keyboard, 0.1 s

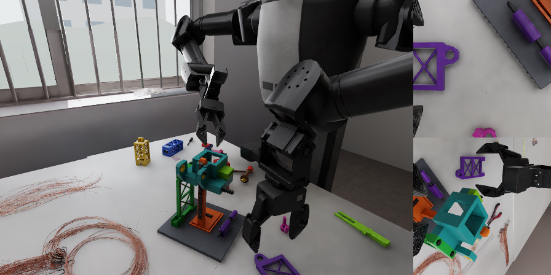R 17 283 658, 3 46 -89, -96 -23 -15, 31. L 150 424 403, 1 100 -1, 92 0 39, 92. Camera 479, 0 38 93, 100 -1 0

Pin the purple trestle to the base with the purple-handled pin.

R> d2 f8 s15 k3 e6 l1 x1 L> x1
